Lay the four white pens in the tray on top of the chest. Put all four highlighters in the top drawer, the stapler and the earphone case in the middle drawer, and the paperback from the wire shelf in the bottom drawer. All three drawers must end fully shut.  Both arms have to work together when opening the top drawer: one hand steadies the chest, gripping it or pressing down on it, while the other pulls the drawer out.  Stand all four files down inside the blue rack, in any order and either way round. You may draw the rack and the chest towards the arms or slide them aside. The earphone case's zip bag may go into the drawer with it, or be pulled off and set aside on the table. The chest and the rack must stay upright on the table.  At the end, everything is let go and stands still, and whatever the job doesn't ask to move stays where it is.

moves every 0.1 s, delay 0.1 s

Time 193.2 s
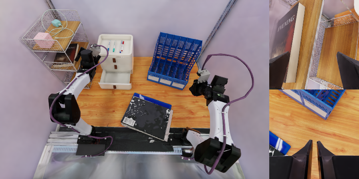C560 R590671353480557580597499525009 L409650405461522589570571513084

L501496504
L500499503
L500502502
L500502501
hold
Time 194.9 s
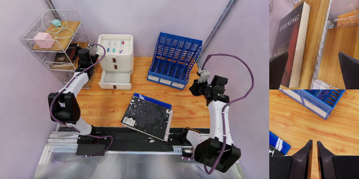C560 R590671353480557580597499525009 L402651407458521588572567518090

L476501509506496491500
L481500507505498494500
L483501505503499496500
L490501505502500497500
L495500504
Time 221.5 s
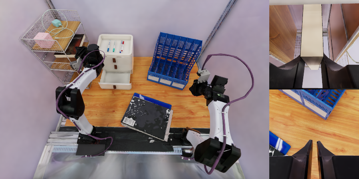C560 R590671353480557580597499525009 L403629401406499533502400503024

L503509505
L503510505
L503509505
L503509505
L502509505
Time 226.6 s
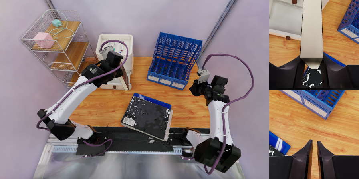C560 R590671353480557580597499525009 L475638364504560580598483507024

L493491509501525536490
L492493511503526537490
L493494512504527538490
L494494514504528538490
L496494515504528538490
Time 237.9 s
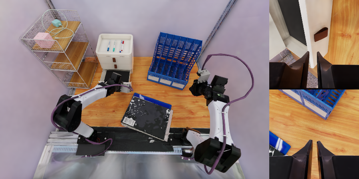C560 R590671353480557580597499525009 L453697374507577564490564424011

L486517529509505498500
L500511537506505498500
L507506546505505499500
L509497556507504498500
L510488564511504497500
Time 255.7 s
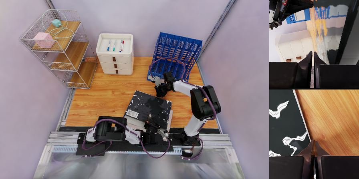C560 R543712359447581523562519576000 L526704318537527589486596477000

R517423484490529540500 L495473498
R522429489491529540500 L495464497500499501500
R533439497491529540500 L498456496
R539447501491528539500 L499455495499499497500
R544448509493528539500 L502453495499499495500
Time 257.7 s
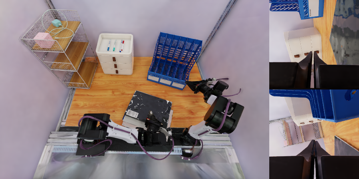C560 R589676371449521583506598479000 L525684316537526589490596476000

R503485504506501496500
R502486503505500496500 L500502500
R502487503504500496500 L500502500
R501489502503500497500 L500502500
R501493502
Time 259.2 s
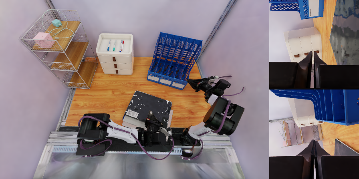C560 R590672372450519585509598483000 L525684316537526589490596476000

R484515474501484487500 L480519490486499515540
R478515468504479482500 L478519484479500519540
R475511467506477480500 L479514479474500518532
R473508470508476479500 L476512473467500519529
R470509474509474479500 L472512468461499520517
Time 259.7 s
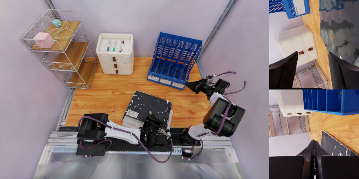C560 R587676366442527577530595489000 L522689312531545583477589460061

R467511479509472477500 L472512462455499521500
R466513482510470475500 L473512457452499522500
R464519488510469471500 L480515460454500518500
R463526493510468468500 L486521463457500515500
R460532497509468466500 L483539470470499513500
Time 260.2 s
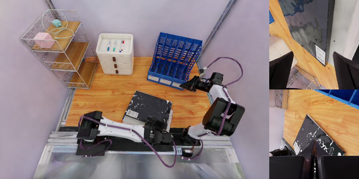C560 R575677362429538560559579519000 L520690299523582552465557425070

R461533501509468465500 L481552473482500511500
R463533503509469464500 L483545479490500509500
R464533504509470463500 L486532486494500507500
R466533504509470463500 L496516490496500503500
R467533504509470463500 L499508494496500501500
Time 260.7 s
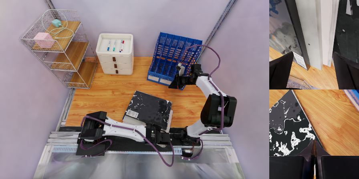C560 R556687364432564535568540561000 L515701293514592537462540416070

R468532506510471463500 L497508495497500502500
R468532508510471463500 L496507496497500503500
R472533509510475467500 L496507496497500503500
R476535511510479472500 L496506498498500503500
R488540509506489482500 L496505499
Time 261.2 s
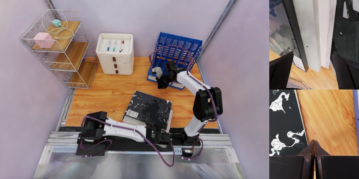C560 R539696367451584522547504588000 L516703292514593535462537415070

R495541510505496491500 L496502500
R501542508503500496500 L497501501
R503547502 L497500501
R503545496498501498500 L497500501
R503539494497501499500 L497500501
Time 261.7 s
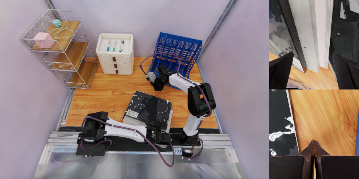C560 R538707370456587524543497590000 L515703291514593534462537415070

R502532493496501499500 L498500501
R503529491496501499500
R503525491496501499500
R503521490496501499500
R503517491496501499500
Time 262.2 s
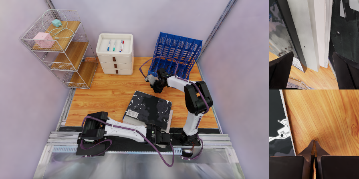C560 R538715370457587523543498590000 L515703291513593534462536415070

R502514491497501499500
R503514491496501499500
R503514490496501499500
R503513491496501499500
R502512492497501499500
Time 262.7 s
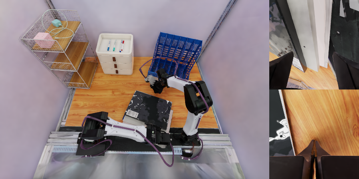C560 R538716370457588523543497590000 L515703291512593534461536415070

R502511492497501499500
R502511492497501499500
R502511492496501499500
R502511492496501499500
R502511492496501499500
R502511492496501499500
R502511492496501499500
R503511492496501499500
R502511492496501499500
R502505491496501499500
R503498490496501499500
R499499485496502499500
R496499480497502500500
R493499472497502500500
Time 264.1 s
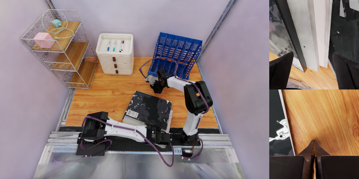C560 R538716369458587524543496590000 L515703291512593534461536415070

R491499466496502500500
R490499464496502500500
R490499465496503500500
R491499466496503500500
R491499465495504500500
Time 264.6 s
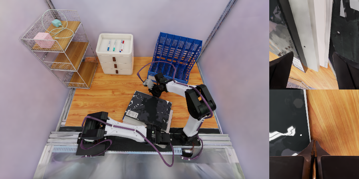C560 R535716361458587524542495591000 L515703292512593534462536415070

R491499463495503500500
R491499463494502501500
R495499468493502500500
R499499473492501500500
R504492483492501500500
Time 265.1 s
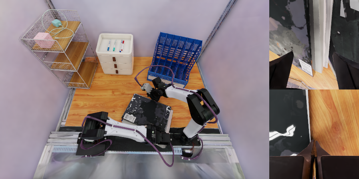C560 R531716353459588525542494591000 L515703292513593534462536415070

R507486489491501500500
R510480499492500500500
R511474510494500501500
R510475526497500502500
R511479539500501503500
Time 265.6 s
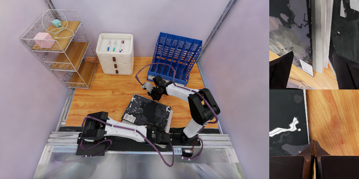C560 R534712354460589521543498590000 L515703292513593534462536415070

R507488529
R503493514498499502500
R499493501498498502500
R496491500499497503500
R495490502500498503500
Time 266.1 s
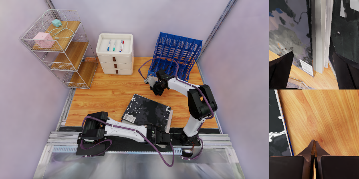C560 R538711362461589521545499589000 L515703292513593534462536415070

R495490503500498503500
R496491503
R498493502
R500497500
hold
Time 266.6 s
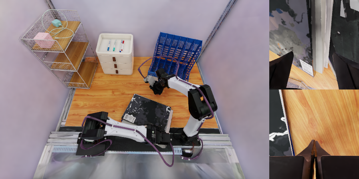C560 R536708362458588520543500590000 L515703292513593534462536415070

hold
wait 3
R502505509502502500500 L503505507500502498500
R504511518503503501500 L506510514500504497500
R504516517503503501500 L505517513500504498500
R503519515503502501500 L500523511500503500500
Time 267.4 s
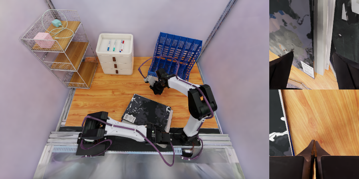C560 R538710364458588521545500589000 L516704294515593534462538415070

R500519509 L495524505
R499518505 L493524501500503503500
R501522499500500500500 L493518501500502503500
R503527493497500499500 L495512501500502502500
R503524492497500499500 L500508504505502498489
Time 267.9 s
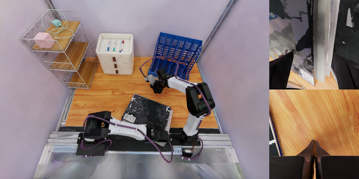C560 R537713367457587524546498589000 L516709295515593535462537416070

R502519493 L504505508510501495489
R502513494 L504505510514501493484
R502511495 L503504509515501492491
R502511494 L503503510518500490485
R502512493 L504503511520500488489
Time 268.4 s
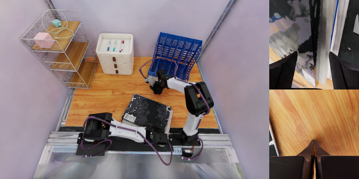C560 R538715367458587523546498589000 L517710296520587545463550422054

R502511493 L504503511521499487486
R503511493497500498500 L503503510520499487490
R503511493497500498500 L503502509520498487490
R504511493497500498500 L502503508521498487493
R504511493497500498500 L502503508522498487492
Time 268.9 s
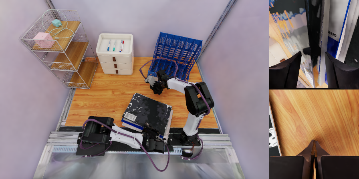C560 R537716367456587525545498589000 L519709299531568566471573438038

R504511493496500498500 L501503508523498487495
R504511493496500498500 L501502507522498487494
R504511492496500497500 L501502507522499488495
R504511492496500498500 L497503507521499490495
R504510493496500498500 L493505506521499492500
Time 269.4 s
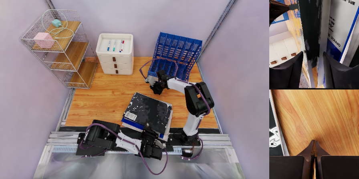C560 R537716368456586525545497589000 L520709300538546580481589459033

R504510493496500498500 L489500503516499497514
R504510493497501498500 L486495501511499502500
R504510493496501497500 L488487500507500503500
R504510493496500497500 L491479500505500501491
R504510493496501497500 L493478502504500500490
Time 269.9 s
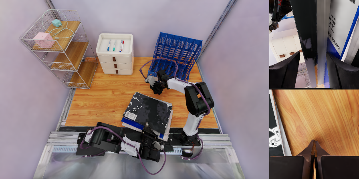C560 R537716368456586525545498589000 L519710301539532586484595472045

R504510493496501497500 L495476504503500499492
R504510493497501497500 L495480504503500499500
R504510493496501497500 L494485504503500500500
R504510493496501497500 L493488503503500500500
R504510493496501497500 L493488503
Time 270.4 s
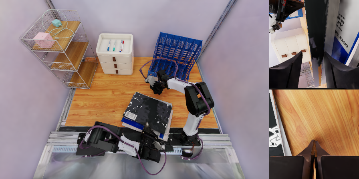C560 R537716368456586525545498589000 L519707301539531586484595473036

R504510493496501497500 L494488503
R504510493496501497500 L494488503
R504510493496501497500 L496488502
R504510493496501497500 L498489501
R504510493496501497500 L500492501
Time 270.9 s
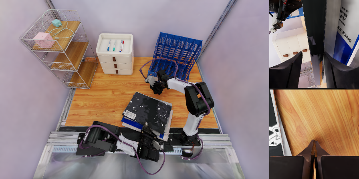C560 R537716368456586525545498589000 L518705301540531586483595473036

R504510493497501497500 L499496501
R504510493497501497500 L498498501
R504510493496501497500
R504510493496501497500
R504510493496501497500
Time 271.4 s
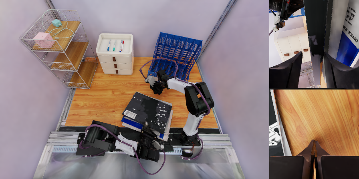C560 R537716368456586525545498589000 L518703301540529587485596475036

R504510493496501497500
R504510493496501497500
R504510493497500497500
R504510493497501497500 L510498511501501497500
R504510493496501497500 L520495521502502494500
R504510493496501497500 L522497530503502496500
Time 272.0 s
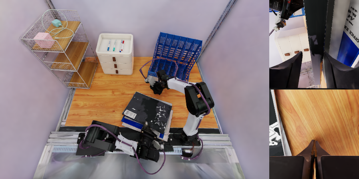C560 R537716368456586525545498589000 L519703303540527587486596476036

R504510493496501497500 L522500534502501498500
R504510493496501497500 L519507529501503501500
R504510493496501497500 L518513522499505504500
R504510493496501497500 L519515519498507504500
R504510493496501497500 L520514519498507503500
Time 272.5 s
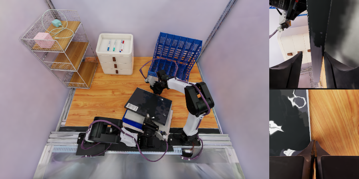C560 R537716368456586525545497589000 L521700315537523590490597480036

R504510492496501497500 L520515521497506502500
R504510492496501497500 L520515523497505502500
R504510492496501497500 L519513516496505501500
R504510492496501497500 L519510508497506500500
R504510491496500497500 L520508502497507499500
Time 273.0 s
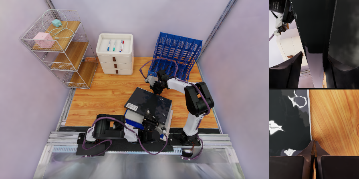C560 R537716368456586525545497589000 L522702322534524591486597480036

R504510491496500497500 L520507500497507498500
R504510491496500497500 L520508500496507498464
R504510491496501497500 L519508500496506498464
R504510491496501498500 L517507500496506498477
R503510486493501498500 L514503499497505498482
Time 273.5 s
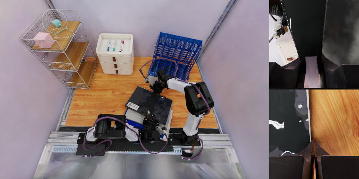C560 R538715370456586528545494589000 L524704323536525590486597479019

R502510484492500498500 L511502498498504499482
R502510483492500498500 L509501498499504499482
R502510484492500498500 L507500498499503500490
R501510483492500498500 L504500498
R501510483492500498500 L502499499
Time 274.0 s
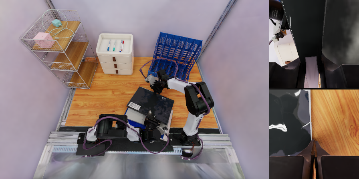C560 R538715371457585529545493589000 L526704323539526588487597478019

R501509483492500499500
R501510482492500499500
R501510482492500499500
R501510482492500499500
R501510482492500498500
R501510482492500498500
R501510482492500499500
R501510482492500499500
R501510482492500499500
R501510482492500498500
R503496480487508508500
R505481479482516517500
R511465474480524527500 L497492499500500502490
R512449469479528534500 L494485498500499504490
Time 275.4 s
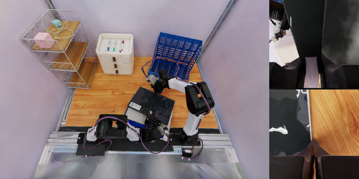C560 R540715370454584528552499586000 L528704323541526587486596477019

R512434466482530538500 L490476498500498503490
R508422469484530541500 L489469498500497502490
R512421482490530542500 L489464499500495498490
R520423490492530541500 L490461498500494495490
R531432496493530541500 L493455498500494490490
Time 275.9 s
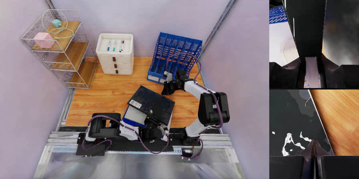C560 R552698358435567535574545551000 L527697322541532585476594477019

R536438501494529540500 L495452497500493486490
R541441506496529540500 L496462497500493486490
R545441509497529538500 L495473498500493487490
R546441513500528536500 L493484499501493489490
R546441516502527534500 L491490500501493490490
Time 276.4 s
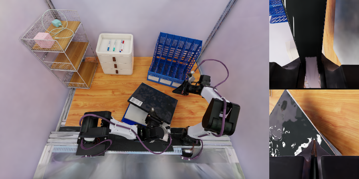C560 R569688358431547555562577512000 L528687321543531585479595476019

R538445517503524531500 L492489500501493489490
R532448518504522528500 L492489500501492489490
R528450522505519524500 L492489501501493489490
R529451526505518522500 L492489501501493490490
R525459528503517519500 L492490503501493492490
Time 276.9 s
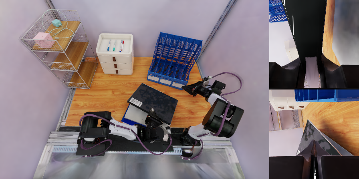C560 R583680364441529576530595487000 L528687320543530585482595475019

R521472528500516518500 L493494503501495495490
R513479520500511513500 L495499502501497499490
R510480515503507506500 L497502501
R507476510506504500500 L499504500
R505476508507503497500 L499505500
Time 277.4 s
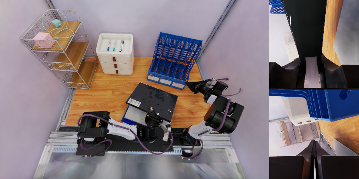C560 R589677370448523583507597478000 L526684321540526588491597476019

R504478506507502497500 L500505500
R504479506507502496500 L500505500
R503480505507501496500 L500504500
R502482504506500496500 L500503500
R501485503505500497500 L500503500
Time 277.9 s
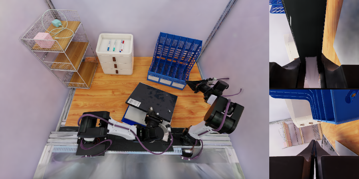C560 R590675371450521584507598480000 L526684321539526588491597476019

R501490502503500498500 L501503500
R501494502 L501503500
R501497502 L501503500
L501503500
L501502500
